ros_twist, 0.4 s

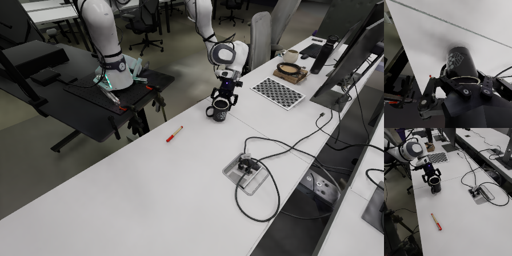R 541 167 73, -1 -52 -85, 100 -2 0, 83. Camera 741 -531 681, -32 60 -73, 88 48 0

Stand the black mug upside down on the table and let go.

twist: {linear: {x: 0.000, y: -0.001, z: -0.020}, angular: {x: 0.00, y: 0.00, z: 0.00}}
gripper: {position: 0.043}
